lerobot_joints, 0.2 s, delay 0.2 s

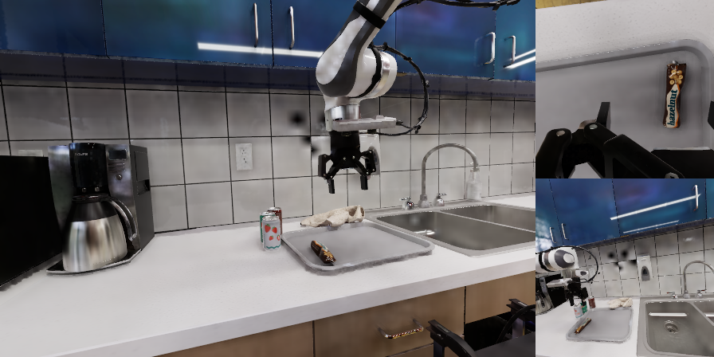R joints 2 -9 10 -138 0 126 15, 445 89 195, -5 -4 -100, 10 99 -4, 87. Camera -58 426 282, 97 -23 -7, -23 -97 -4
{"j1.pos": 1.6, "j2.pos": -9.1, "j3.pos": 10.2, "j4.pos": -138.4, "j5.pos": 0.2, "j6.pos": 126.1, "j7.pos": 15.1, "grip.pos": 100}

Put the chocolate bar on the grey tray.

{"j1.pos": 2.9, "j2.pos": -1.2, "j3.pos": 11.9, "j4.pos": -132.3, "j5.pos": 0.2, "j6.pos": 129.8, "j7.pos": 17.3, "grip.pos": 100}
